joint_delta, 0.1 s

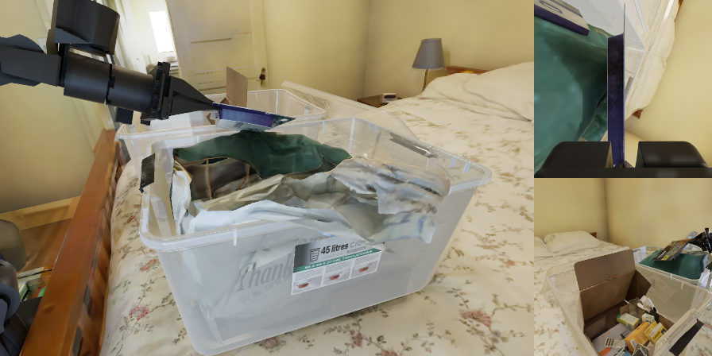R joints 25 64 59 -20 12 -99, 83 -366 294, 19 -89 -41, 33 -34 88, 1. Camera -378 -312 397, 86 -24 -46, -30 -95 -8

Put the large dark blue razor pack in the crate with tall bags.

R496507493504514495499
